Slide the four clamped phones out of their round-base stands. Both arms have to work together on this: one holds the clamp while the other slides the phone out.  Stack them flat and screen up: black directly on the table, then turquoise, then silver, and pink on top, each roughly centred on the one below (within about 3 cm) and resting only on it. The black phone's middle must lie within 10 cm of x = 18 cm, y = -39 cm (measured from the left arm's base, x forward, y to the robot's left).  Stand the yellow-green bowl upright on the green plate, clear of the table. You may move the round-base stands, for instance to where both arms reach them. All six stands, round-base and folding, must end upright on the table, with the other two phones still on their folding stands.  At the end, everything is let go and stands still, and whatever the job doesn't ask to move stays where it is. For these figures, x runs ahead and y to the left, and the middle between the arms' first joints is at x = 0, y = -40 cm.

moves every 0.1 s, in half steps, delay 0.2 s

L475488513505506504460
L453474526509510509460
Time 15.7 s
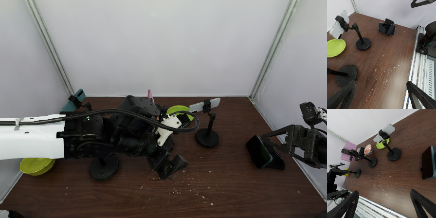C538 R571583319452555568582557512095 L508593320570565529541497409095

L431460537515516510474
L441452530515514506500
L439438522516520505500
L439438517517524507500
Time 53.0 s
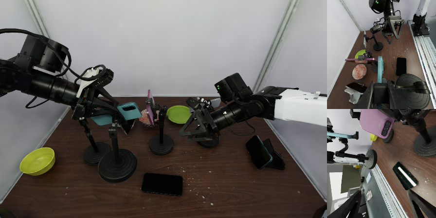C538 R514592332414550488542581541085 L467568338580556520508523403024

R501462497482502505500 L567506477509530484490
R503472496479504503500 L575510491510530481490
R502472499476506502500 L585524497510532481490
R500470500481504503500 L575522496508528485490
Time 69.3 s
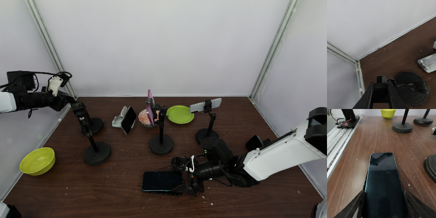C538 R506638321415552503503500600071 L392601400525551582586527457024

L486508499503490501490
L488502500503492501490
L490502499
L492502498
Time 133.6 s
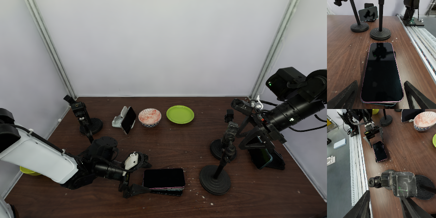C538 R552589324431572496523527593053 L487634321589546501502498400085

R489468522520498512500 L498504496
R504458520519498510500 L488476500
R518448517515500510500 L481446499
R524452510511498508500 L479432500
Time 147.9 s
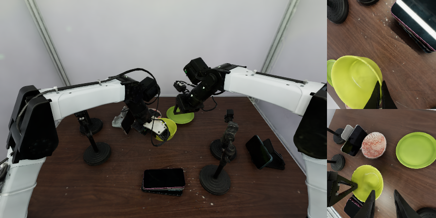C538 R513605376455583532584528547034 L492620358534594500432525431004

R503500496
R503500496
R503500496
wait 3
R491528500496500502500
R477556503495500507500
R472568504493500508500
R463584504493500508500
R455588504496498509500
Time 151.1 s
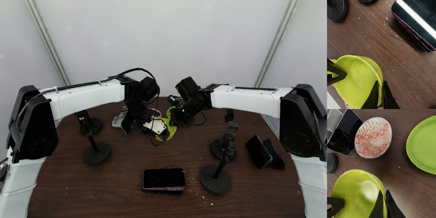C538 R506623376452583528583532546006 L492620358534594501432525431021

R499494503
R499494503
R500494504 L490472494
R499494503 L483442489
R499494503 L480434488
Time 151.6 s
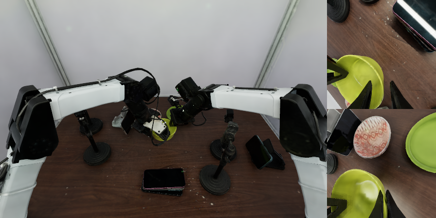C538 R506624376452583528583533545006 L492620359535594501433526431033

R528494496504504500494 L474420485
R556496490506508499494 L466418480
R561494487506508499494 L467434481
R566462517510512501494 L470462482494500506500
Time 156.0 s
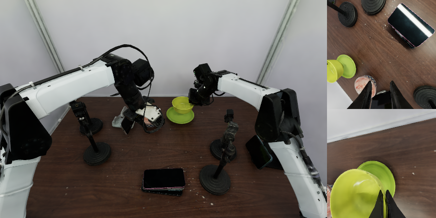C538 R536624416477584549596527499006 L487603356534594501432525431033

R499502507505500488494
R502500517512500475494
R501510515511500478494
R501522506507498480494
R497530495502496487494
R495532496501496490494
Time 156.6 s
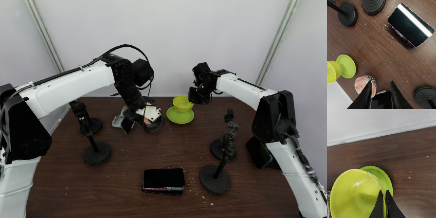C538 R537623419484583554598521497006 L487603356534594501432525431033

R495534496501496493494
R491526500504496495494
R489524501505494497494
R489518501505494497494
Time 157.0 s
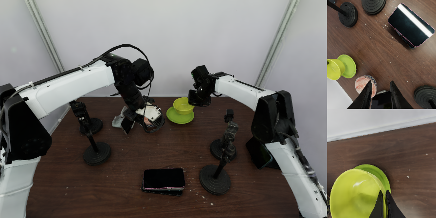C538 R538627418487584552598518496006 L487603356534594501432526431033

R488506502505494497494
R489496504506494499494
R488494502506494499494
R488496502505494497494
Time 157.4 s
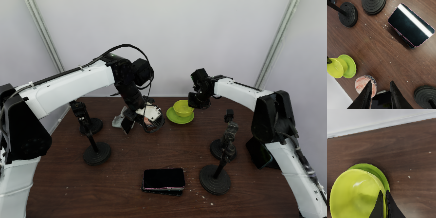C538 R539630417487585552598517496006 L487603356534594501432526431033

R488496502505494497494
R489496501505496497494
R491498500
hold
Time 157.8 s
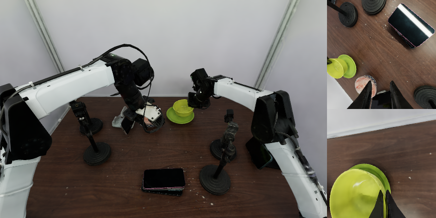C538 R538630418487584553599517498006 L487603356534594501432526431033

hold
R504496500
R503494501
R503494501
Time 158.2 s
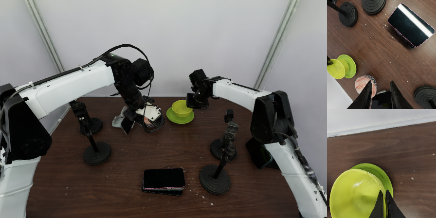C538 R537631418487583554599516499006 L487603356534594501432526431033

R503492501
R503492501
R503492501
R503492501
R503492501501500502528
R503492501501500502528
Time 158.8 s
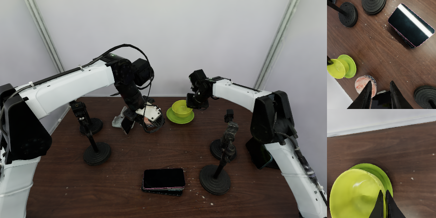C538 R537631418487583554599516499006 L487603356534594501432526431033

R502494499501500502523
R500494500
R499494498
R500490500
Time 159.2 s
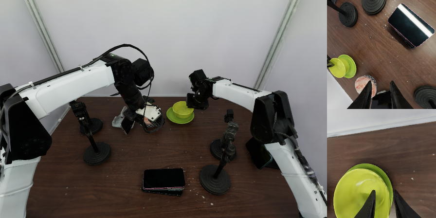C538 R537631418487583554599516499033 L487603356534594501432526431033

R497490499
R503466494
R507444487
R514424483
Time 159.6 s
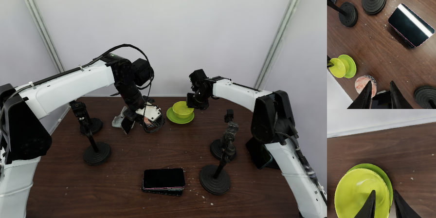C538 R537630418487583554599516499033 L487603356534594501432526431033

R515414478
R512434484
R511464487
R511496487492500498500
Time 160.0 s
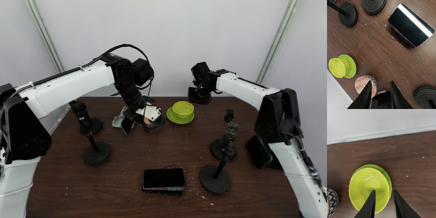C538 R537619417486582556599517500033 L487603356534594501432526431033

R510514490489500497500
R510514493491500496500
R507512496494500497500
R506518499495500498500
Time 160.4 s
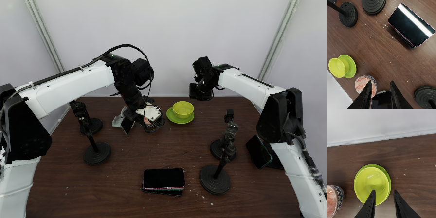C538 R538615416486582556598517500033 L487603356534594501432526431033

R508528498492500498500
R506528499494500497500
R502526499
R498524501
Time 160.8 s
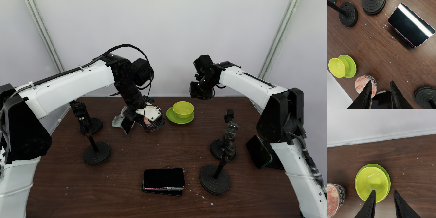C538 R538613415486582555598517500033 L487603356534594501432526431033

R496518502
R496512502
R496502500
R496494502
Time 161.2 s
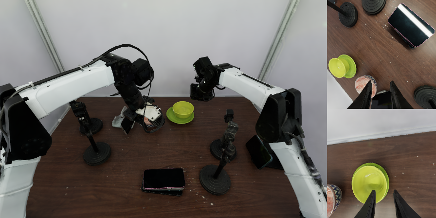C538 R539616415487584553599516499033 L487603356534594501432526431033

R498490501
R498490501
R498492501
R498492501
R498492501
R501492502
R501492502
R501494502
R500494500
R501494502
R501494502
R501494502
R500494500
R500494500
R500494500
R500496500
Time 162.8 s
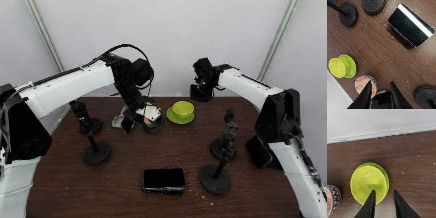C538 R539617415487584553599516499033 L487603356534594501432526431033

R502496499
R501496497
hold
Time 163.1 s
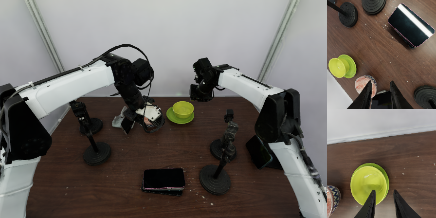C538 R539617415487583554599516499033 L487603356534594501432526431033

done
